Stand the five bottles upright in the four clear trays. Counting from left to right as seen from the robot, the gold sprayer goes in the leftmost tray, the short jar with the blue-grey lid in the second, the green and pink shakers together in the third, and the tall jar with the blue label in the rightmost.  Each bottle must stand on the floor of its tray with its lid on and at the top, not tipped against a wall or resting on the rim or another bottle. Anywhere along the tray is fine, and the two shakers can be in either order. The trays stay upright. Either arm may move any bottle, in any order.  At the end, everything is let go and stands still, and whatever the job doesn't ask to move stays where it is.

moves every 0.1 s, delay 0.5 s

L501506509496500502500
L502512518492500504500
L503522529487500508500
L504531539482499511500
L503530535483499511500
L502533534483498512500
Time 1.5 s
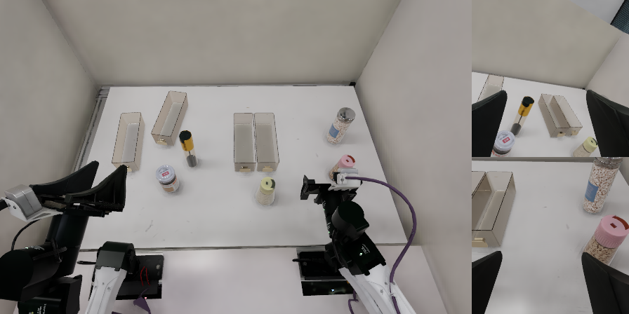C558 R566677347498506600600501502097 L433615318517465592586459469098

L502534531484499513500
L501529526487499512500
L501534527485499513494
L502537527485500514494
L502531522487500512495
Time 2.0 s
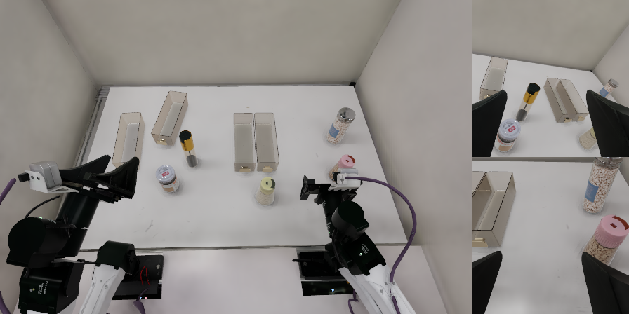C558 R566677347498506600600501502097 L435622328521482596588461473098

L502536523486501513500
L501538522485501514500
L500531518489501513500
L502536517487502514500
L502539515486503515500
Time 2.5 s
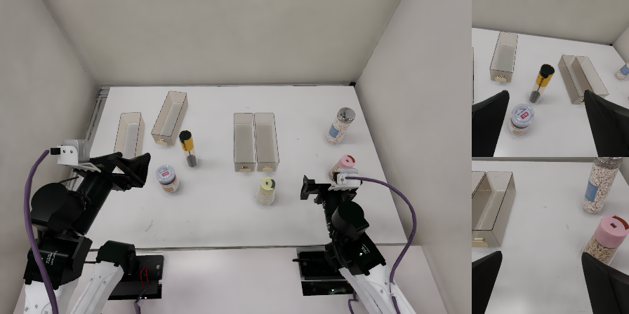C558 R566677347498506600600501502097 L437634337524504597592468479092

L501531512489502513500
L500536512487503514500
L500538511487504515500
L499530509490503512500
L499532507490504512500
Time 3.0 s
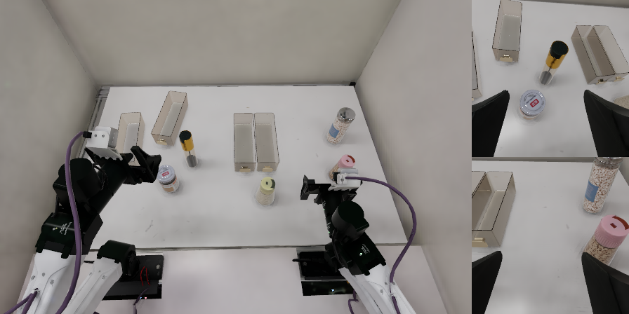C558 R566677347498506600600501502097 L439646345526525593595478480092

L499528504491504511500
L499526504492504511500
L499523503493503510500
L499520502494503509500
L497516501495502508500
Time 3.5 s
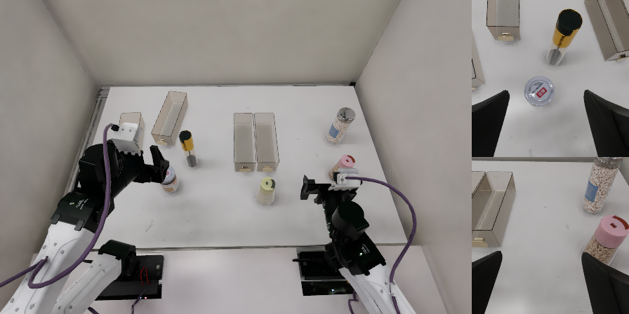C558 R566677347498506600600501502097 L441660349526545585597487478092

L497514501496502507500
L497513501496502507500
L497512501497502506500
L497512501497501506500
L497511501497501506500
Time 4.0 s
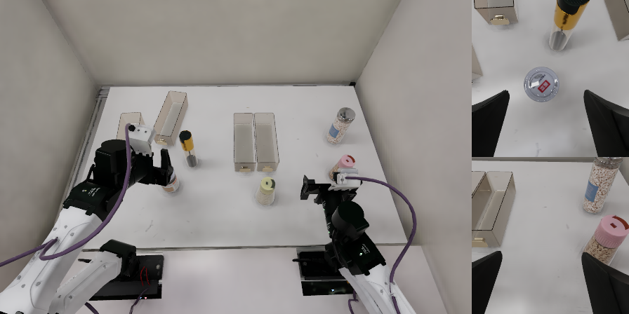C558 R566677347498506600600501502097 L442668350525557579596494473092

L497509501498501505500
L497507501499501504500
L496503501
L496503501
L497501501
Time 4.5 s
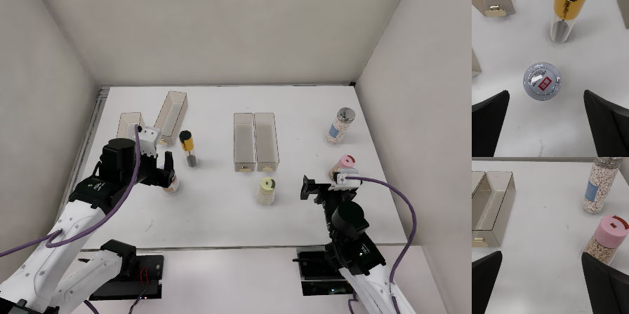C558 R566677347498506600600501502097 L442672350524562575596498471092

L497501501
L497501501
L497500501
L498499501
L499499501
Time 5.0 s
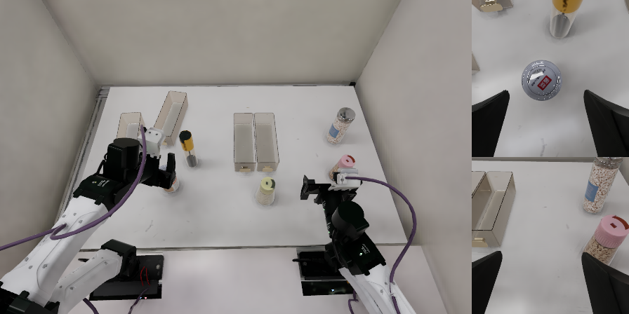C558 R566677347498506600600501502097 L443675350524565572595499469092

L499499501
hold
hold
L500498501
hold
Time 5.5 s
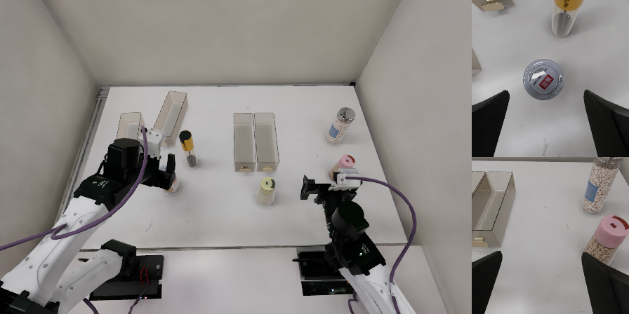C558 R566677347498506600600501502097 L442675350523565572595501469092

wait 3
L501508506
L502518511
L503531517
L505537522
L505528520
L506518519503501499500
L506510519505501498500
L506503516506501497492
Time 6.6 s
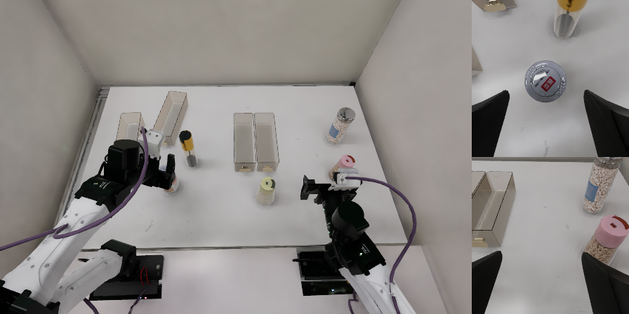C558 R566677347498506600600501502097 L442678351522564573595501470092

L504504510503501498492
L504501505502501499487
L504498504502501499492
L504499503501502499487
L504501501500502499492
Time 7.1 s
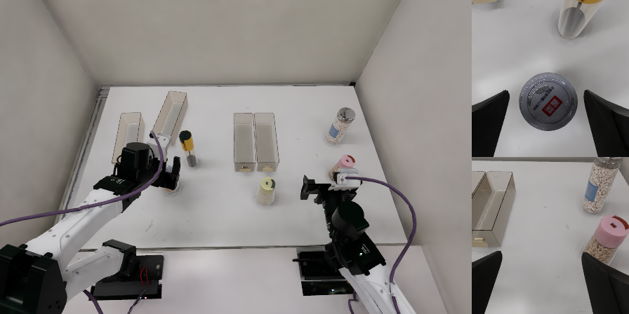C558 R566677347498506600600501502097 L442690356521567571596501471091

L503502500500502499488
L502502500500501500493
L501501500500501500471
L500501500500500500475
L500501499499500500480
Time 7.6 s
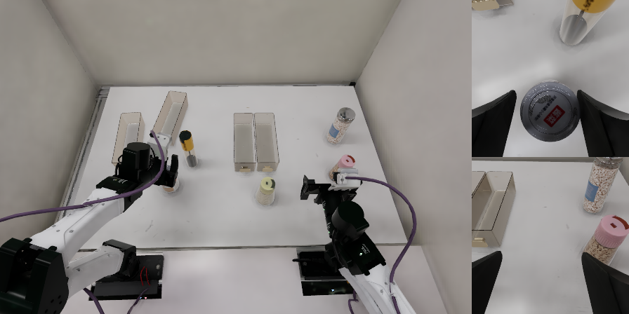C558 R566677347498506600600501502097 L442690358521565573596501471073

L500501499499500500481
L501493501501500500481
L501484504503500499490
L502466508506500499490
L504449512509500498490
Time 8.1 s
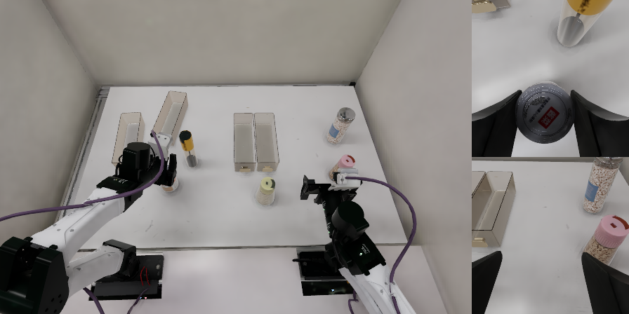C558 R566677347498506600600501502097 L443690358522564573595501470060

L502428520509500498490
L502431522510500497490
L500423525510499497490
L495432531507499499490
L493434538503499499490
L493441547504500499490
L493450547505500499490
L494459543505501499490
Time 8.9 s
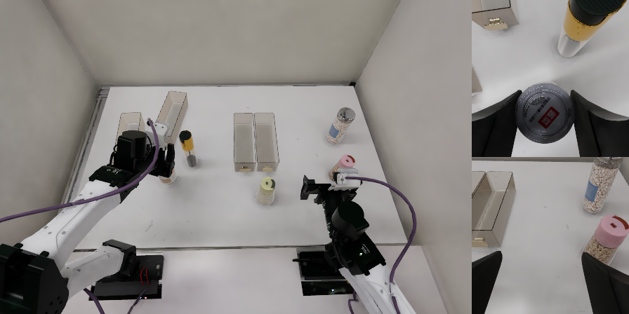C558 R566677347498506600600501502097 L443678362522562575596501471060

L495465544505501499490
L495466547506501499490
L494466550507501499490
L494470550508501499490
L494472550508501498490
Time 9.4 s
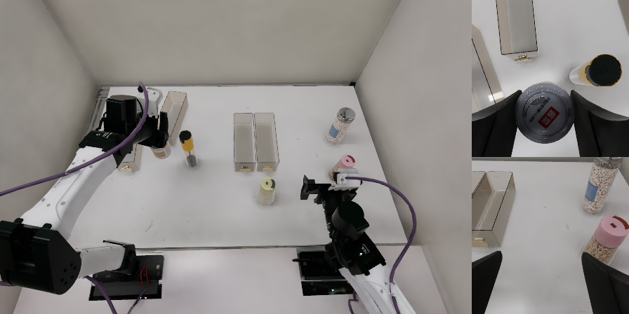C558 R566677347498506600600501502097 L440663377519562576597502474060

L494474550508501498490
L495480547506501498490
L495483542505501499490
L496486533504502499490
L497486526504502499490
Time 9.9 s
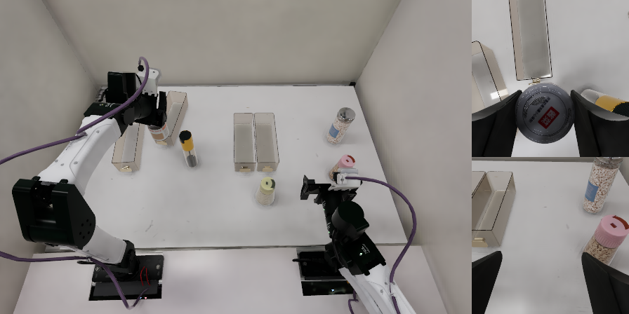C558 R566677347498506600600501502097 L436661394517565574597502475060

L499481519505502499490
L499478517506501498490
L500476516506501498490
L500476516507501498490
L500477516507501498490
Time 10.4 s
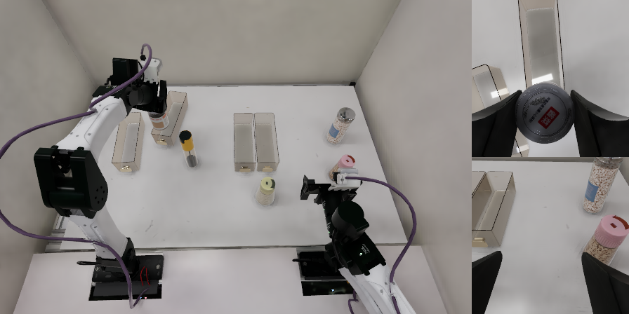C558 R566677347498506600600501502097 L433666408517567572597502476060

L500479515506501498490
L500477516507501498490
L500476516507501498490
L500475514507501499490
L500472512508501499490
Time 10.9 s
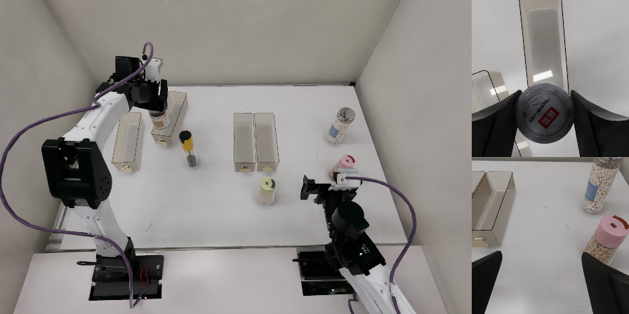C558 R566677347498506600600501502097 L433670412517569570597501476060

L501471510508501498490
L501470509508501498490
L501470509508501498490
L501470509508501498490
L501472508508501499490
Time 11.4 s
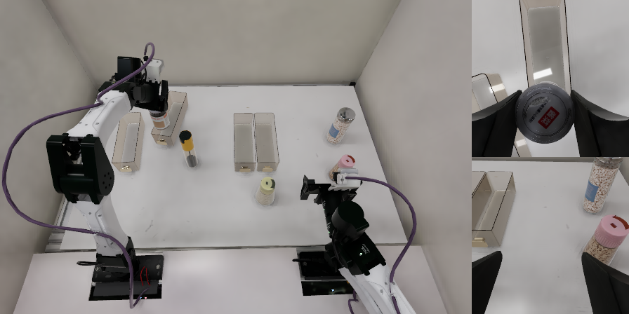C558 R566677347498506600600501502097 L432672414517571569597501476060

L501479505506501499490
L501486502504501499490
L501489501503500500490
L500489501503500500490
L500490501503500500490
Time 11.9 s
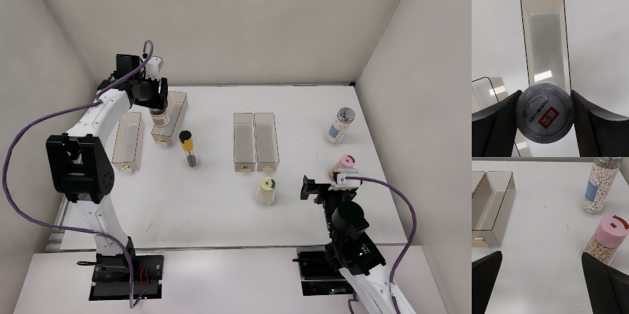C558 R566677347498506600600501502097 L432670416517569571597501476060

L500491501
L500492501
L500493501
L500496501
L500498501
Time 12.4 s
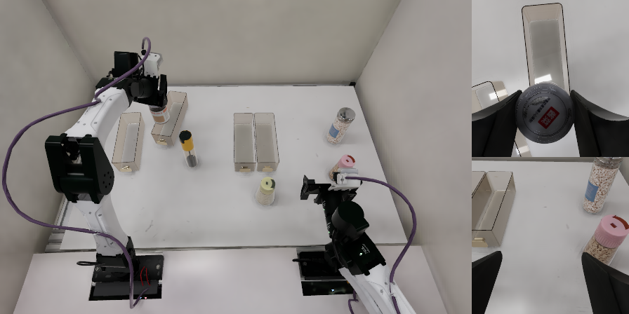C558 R566677347498506600600501502097 L432668416518567572597500475060

hold
hold
hold
hold
L501506500498498498490
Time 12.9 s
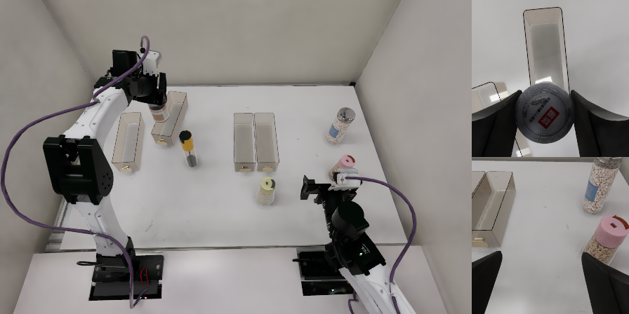C558 R566677347498506600600501502097 L432665416519566573597500475060

L502511501496495495490
L502521502494495495490
L501532503492496496490
L501544503489497498490
L500555504487498499490
L500554503487498499490
L501551502493499499490
L502543502499500500490
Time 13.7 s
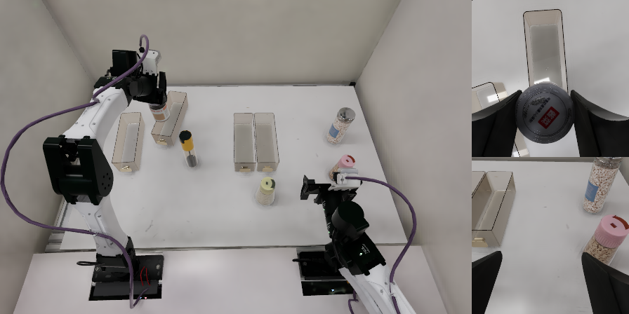C558 R566677347498506600600501502097 L433665416519565573597499477060

L503541500502500501490
L503539496502501501490
L504530496502501501490
L504520498503501502490
L504513497503501502490
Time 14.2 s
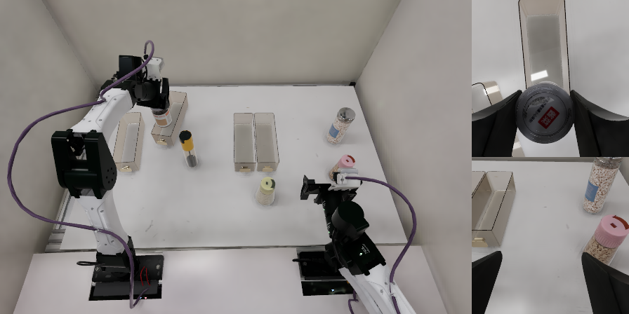C558 R566677347498506600600501502097 L433675418518569570597497477060

L504513495503501502490
L504515492
L504517490
L504516491499501502490
L503514492
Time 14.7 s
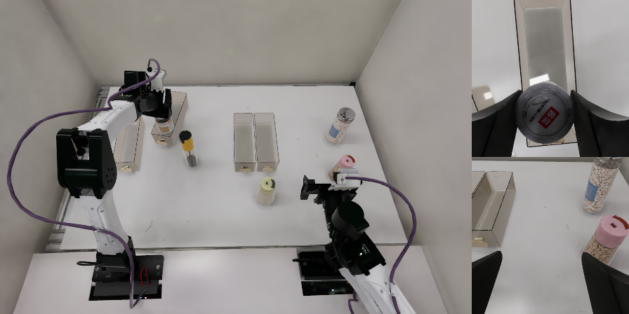C558 R566677347498506600600501502097 L433685418518567572597498477060

L503512493
L503511493
L503511492
L502511492
L501508494
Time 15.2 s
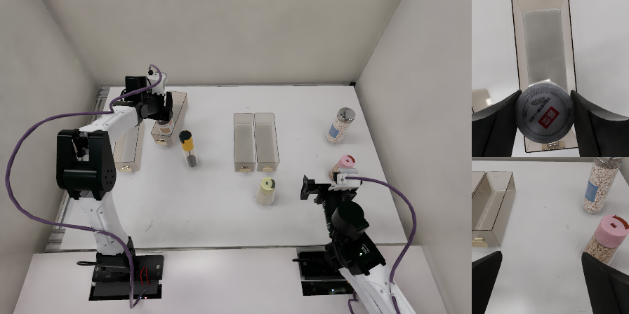C558 R566677347498506600600501502097 L433687418519564574597500476060

L501504498
L500501499
hold
hold
hold
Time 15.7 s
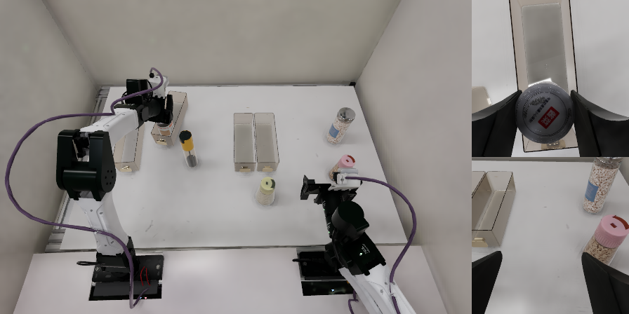C558 R566677347498506600600501502097 L433689416518565574597500475060

hold
L499500500500500500525
L499500500500500500525
L499500500500500500522
L499505497
L498504492495500500500
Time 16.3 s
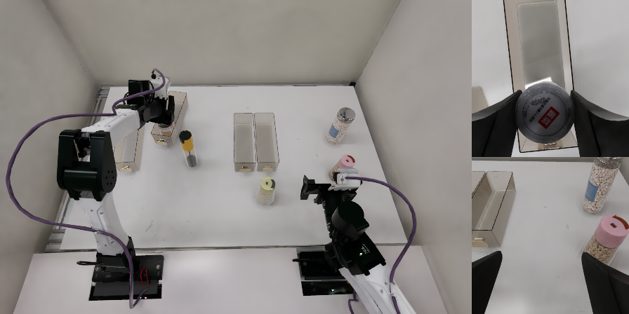C558 R566677347498506600600501502097 L434689416519566573597501475060

L497496488494500500500
L496476482494500500500
L496455477495499500500
L501439470497499500495
L507435463498499500495
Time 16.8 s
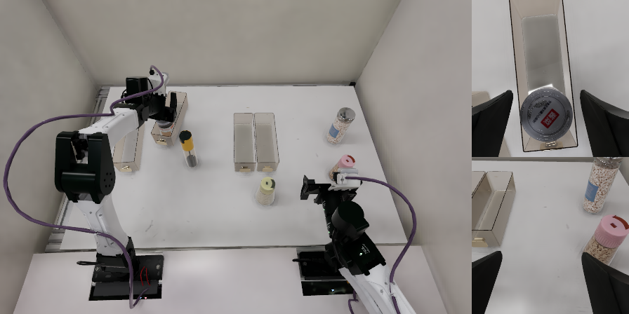C558 R566677347498506600600501502097 L434685417519561577597502475083

L518449451495499500490
L528465444492499500493
L533485445490499500493
L530499449490498500500
L523510452489496500500
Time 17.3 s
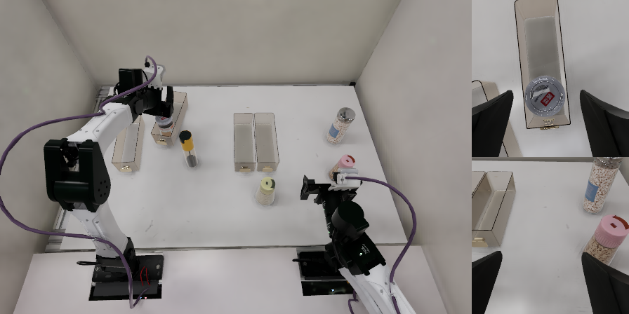C558 R566677347498506600600501502097 L434671412519561577597502474081

L511520464488495501500
L511523466489495501500
L511524469490495501500
L514525467490495501500
L514520470492496501500
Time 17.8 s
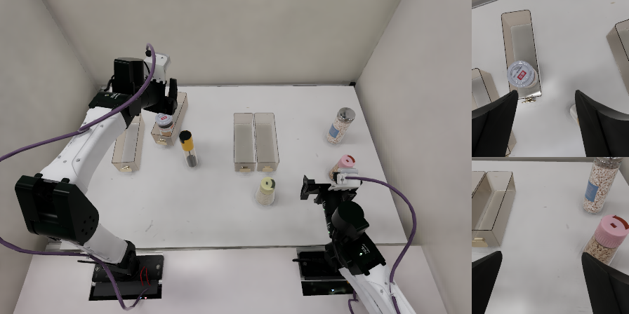C558 R566677347498506600600501502097 L446650395522557579596503471071

L508518477493496501500
L504521481492496501500
L501523484492495502500
L502524485492496502500
L501523485492496502500
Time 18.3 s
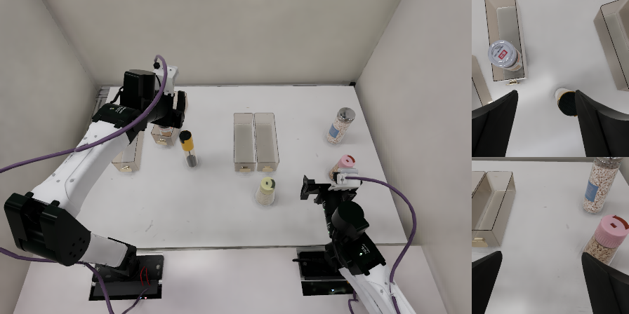C558 R566677347498506600600501502097 L453651384522560577596502472071

L502521486493497502500
L501520487493497502500
L501521487493497502500
L500520489493497502500
L499519491493497502500
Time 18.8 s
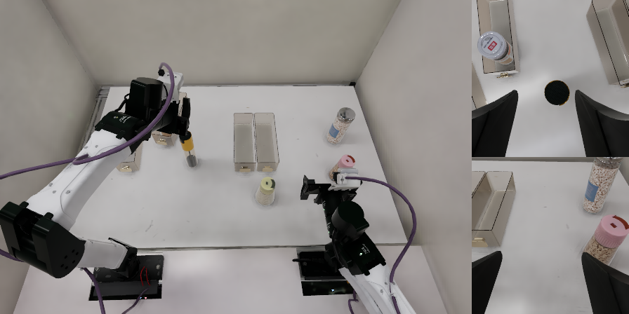C558 R566677347498506600600501502097 L456652378521560577596501473071

L497518494494497502500
L496518495493497502500
L497519495493497502500
L497517495494497502500
L497517496494498502500
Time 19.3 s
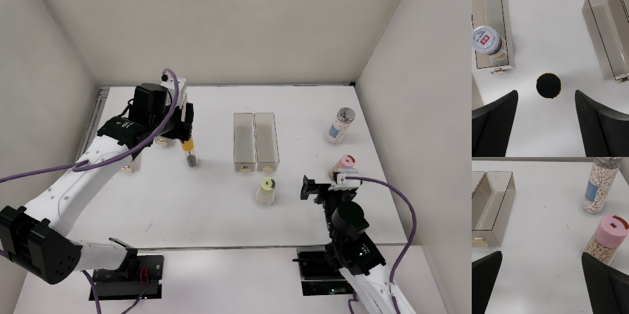C558 R566677347498506600600501502097 L458653375521560577596501472071

L498515497494498502500
L499510498496499501500
L501507500
L501503501
L501500501
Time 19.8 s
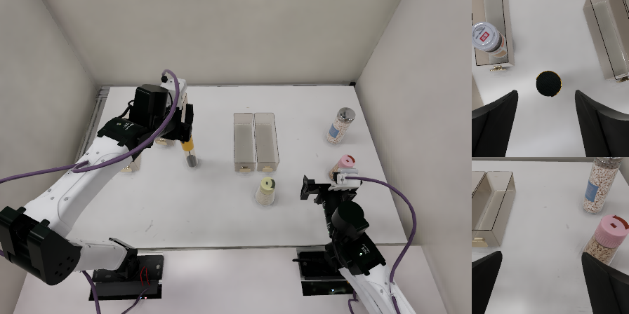C558 R566677347498506600600501502097 L458654374520562576597501474071

hold
hold
hold
L501508504
L503517507
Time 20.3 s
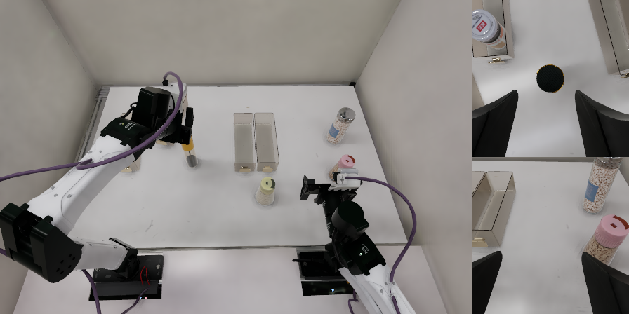C558 R566677347498506600600501502097 L457657373518565574597501476071

L505530512
L508536517
L507523516503501499500
L508520519505501498500
L509518521507501497500
L509519521507501497500
L509520518505501498500
L507507515505501498494
L506496512506501498494
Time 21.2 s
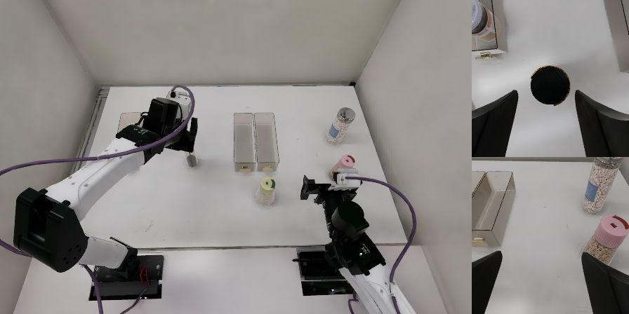C558 R566677347498506600600501502097 L458671375516570570597502476071

L505492509506501498488
L504492507505501498492
L503494505504501499487
L502495504504501499492
L502496503503501499488
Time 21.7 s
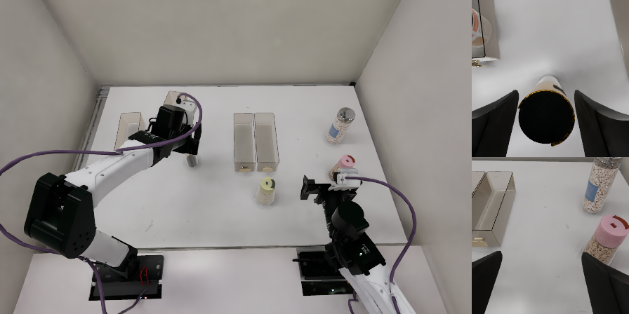C558 R566677347498506600600501502097 L459681379516569571597502476068

L501497502502501499493
L501496502502501500471
L501496501501501500476
L500497500501501500480
L500497500500500500480
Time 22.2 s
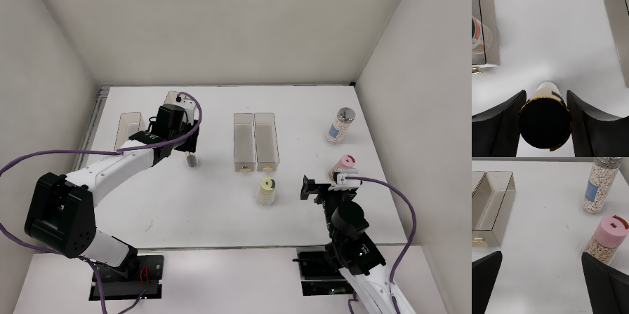C558 R566677347498506600600501502097 L460680381517566573597501476050

L501489502502500499480
L502481503503500499490
L502467506505500498490
L501454509507499497490
L491441509507497497490
